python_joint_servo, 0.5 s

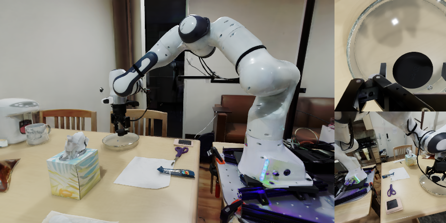R joints -43 49 26 -89 -26 132 -67, 647 -254 71, -1 0 -100, -87 49 1, 80. Camera 233 599 408, 17 -96 -23, -99 -17 1
arm.servo_j([-0.750, 0.847, 0.454, -1.562, -0.451, 2.302, -1.168])
arm.gripper.move(0.080)

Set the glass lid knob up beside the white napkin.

arm.servo_j([-0.750, 0.851, 0.455, -1.556, -0.455, 2.303, -1.162])
arm.gripper.move(0.076)
